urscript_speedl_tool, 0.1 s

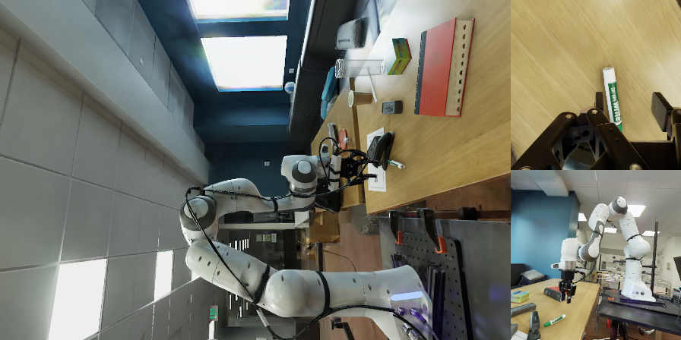R 1060 394 -273, -3 100 5, 58 -3 82, 51. Camera 499, 97 -5 -25, 5 100 0

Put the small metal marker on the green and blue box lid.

speedl(in_tool([-0.032, 0.000, 0.047, 0.04, -0.07, -0.20]), a=5)
rq_move(104)
